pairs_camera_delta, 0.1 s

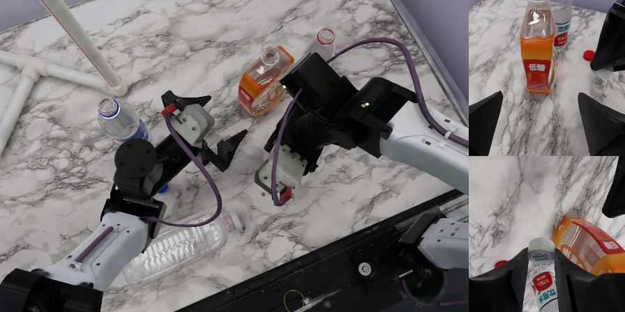R 96 -45 703, -40 20 89, -79 -57 -23, 29. L -19 -71 689, 70 -67 24, 72 67 -18, 89. Camera 777, 0 -24 -97

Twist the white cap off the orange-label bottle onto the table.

R: position x=+1 y=+7 z=+32 rotation rx=+0.9 ry=+17.9 rz=-12.6 grip=-29 | L: position x=-18 y=+49 z=-14 rotation rx=-11.2 ry=-12.2 rz=+0.4 grip=+1
